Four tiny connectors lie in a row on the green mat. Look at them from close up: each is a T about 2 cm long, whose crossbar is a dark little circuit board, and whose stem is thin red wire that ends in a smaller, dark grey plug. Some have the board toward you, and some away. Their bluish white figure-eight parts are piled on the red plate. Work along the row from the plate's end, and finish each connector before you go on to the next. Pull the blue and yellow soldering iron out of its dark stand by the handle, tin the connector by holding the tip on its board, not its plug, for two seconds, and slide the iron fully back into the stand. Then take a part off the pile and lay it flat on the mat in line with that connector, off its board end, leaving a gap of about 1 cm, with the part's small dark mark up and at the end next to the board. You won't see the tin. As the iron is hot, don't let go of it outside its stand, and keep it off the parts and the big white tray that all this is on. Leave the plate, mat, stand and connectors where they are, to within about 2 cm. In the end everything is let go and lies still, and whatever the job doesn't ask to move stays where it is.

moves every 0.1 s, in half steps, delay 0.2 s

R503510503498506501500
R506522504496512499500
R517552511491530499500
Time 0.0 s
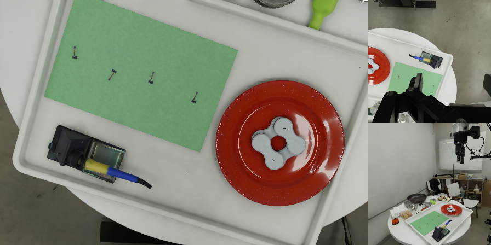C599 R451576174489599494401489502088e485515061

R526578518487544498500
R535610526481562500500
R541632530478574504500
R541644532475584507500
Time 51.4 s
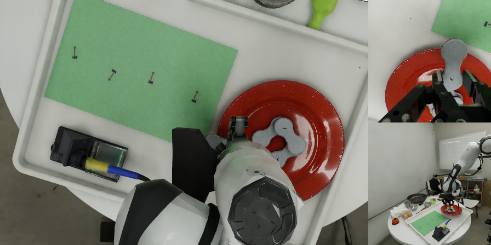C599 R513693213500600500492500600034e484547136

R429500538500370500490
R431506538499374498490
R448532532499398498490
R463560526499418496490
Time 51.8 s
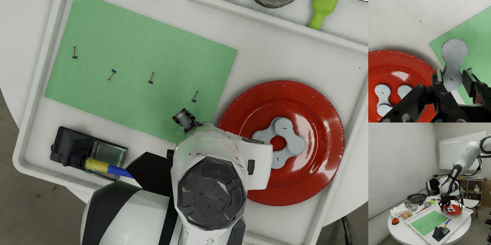C599 R499693219499600500431499573034e485547137

R483576519499448496490
R499582515499470496490
R509566512499484498490
R510548511499492498490
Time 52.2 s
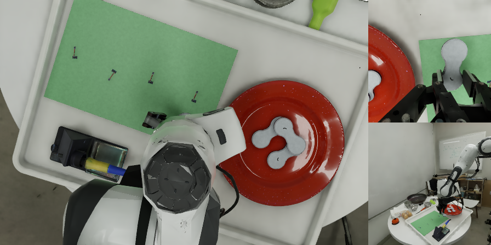C599 R492699221499600500409499541034e485551139

R510528511
R509514512
R506508511
R505508509
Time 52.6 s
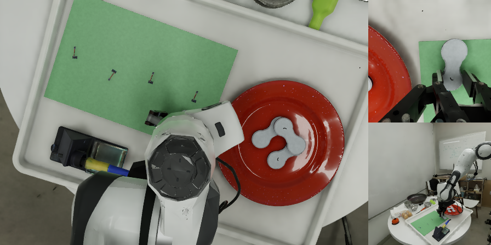C599 R493705221499600500407499537034e486556143

R506510506
R506512504
R506512504
R505510502
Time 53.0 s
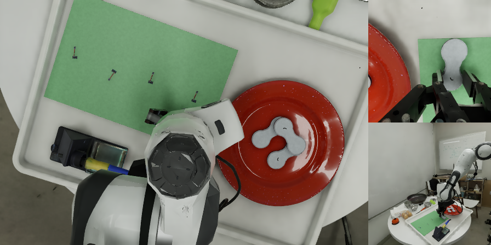C599 R493706222499600500407499537034e486557143

R503508503
R503506503
R503504503
R503504503
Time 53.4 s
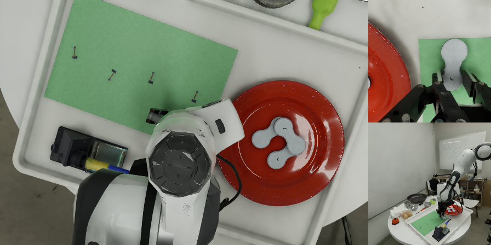C599 R493706222499600500407499536034e486557143

R503504503
hold
hold
hold
